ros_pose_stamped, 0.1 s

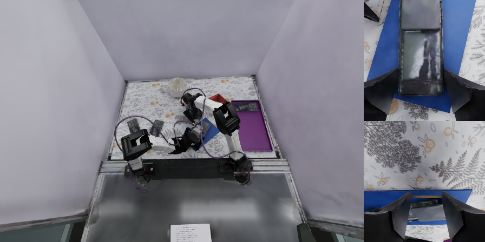R 330 -79 29, 10 6 -99, 61 -79 1, 51. L 191 -66 25, 63 -50 -59, -62 -79 0, 76. Camera -179 -20 952, 49 4 -87, -3 -100 -6
right_pose: {position: {x: 0.3298, y: -0.0790, z: 0.0288}, orientation: {x: -0.945, y: -0.322, z: -0.058, w: 0.014}}
right_gripper: {position: 0.0514}
left_pose: {position: {x: 0.1910, y: -0.0663, z: 0.0248}, orientation: {x: 0.842, y: -0.292, z: 0.428, w: 0.149}}
left_gripper: {position: 0.0762}

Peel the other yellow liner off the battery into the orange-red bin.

right_pose: {position: {x: 0.3319, y: -0.0788, z: 0.0291}, orientation: {x: -0.944, y: -0.322, z: -0.065, w: 0.015}}
right_gripper: {position: 0.0472}
left_pose: {position: {x: 0.1901, y: -0.0644, z: 0.0211}, orientation: {x: 0.845, y: -0.293, z: 0.423, w: 0.147}}
left_gripper: {position: 0.0574}
